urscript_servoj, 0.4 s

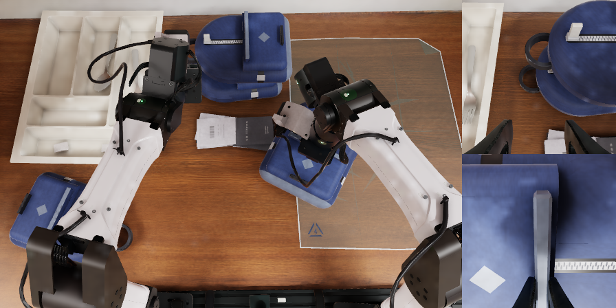R joints 26 106 91 -69 5 -40, 341 -97 150, 12 -2 -99, 90 -42 12, 9. L joints -12 93 76 -26 -10 -10, 460 190 212, 71 3 -70, 5 -100 1, 37. Camera 59 55 896, 32 3 -95, 5 -100 -2
servoj([0.4545, 1.8442, 1.5917, -1.2077, 0.0832, -0.6911]) # right
rq_move(231) # right
servoj([-0.2010, 1.6269, 1.3188, -0.4553, -0.1676, -0.1722]) # left
rq_move(155) # left

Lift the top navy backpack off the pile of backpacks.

servoj([0.2923, 1.8109, 1.6448, -1.1818, 0.0778, -0.9814]) # right
rq_move(255) # right
servoj([-0.2933, 1.8169, 1.5588, -0.5189, -0.2467, -0.2504]) # left
rq_move(154) # left
